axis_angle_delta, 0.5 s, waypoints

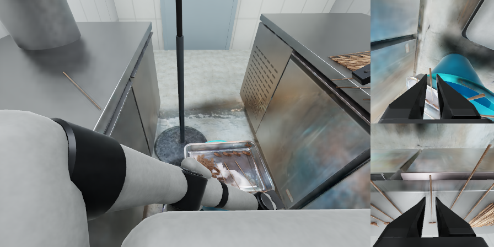R 445 -516 816, 0 -25 -97, 100 -3 1, 21. L 300 -268 376, 24 -34 -91, -27 88 -40, 19. Base. Camera 68 59 1094, 70 -1 -71, -1 -100 0

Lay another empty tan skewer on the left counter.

right position: 0.1 0.2 -0.4; rotation: -0.56 -0.79 0.25 0.2; gripper: 1.4
left position: 0.0 -0.4 -0.3; rotation: -0.67 0.06 0.74 0.1; gripper: 1.3
base: 0.0 0.0 -0.1
